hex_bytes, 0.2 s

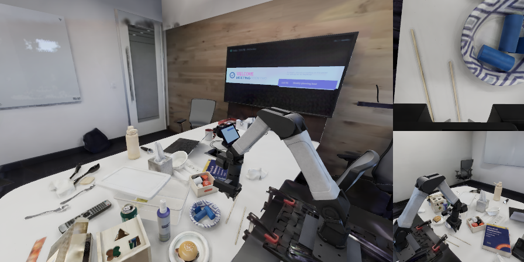R 188 567 625, -12 98 -16, -80 0 60, 25. Camera 648, 1 34 94, 100 -3 0

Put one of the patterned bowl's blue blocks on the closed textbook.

9118CB7347528D0926AB1
